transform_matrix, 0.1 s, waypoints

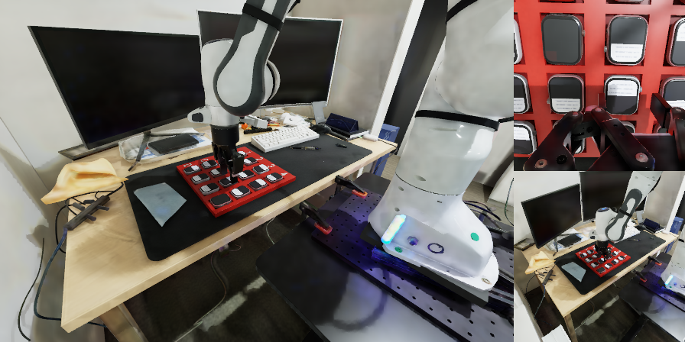R 426 176 40, -1 0 -100, -99 12 1, 55. Camera -3 475 368, 61 -60 -52, -70 -72 1
matrix: -0.118 -0.993 -0.011 0.426 -0.993 0.118 0.001 0.176 0.000 0.011 -1.000 0.040; gripper: 0.055

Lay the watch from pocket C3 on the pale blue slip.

matrix: -0.134 -0.991 -0.004 0.428 -0.991 0.134 0.001 0.173 -0.001 0.004 -1.000 0.034; gripper: 0.056
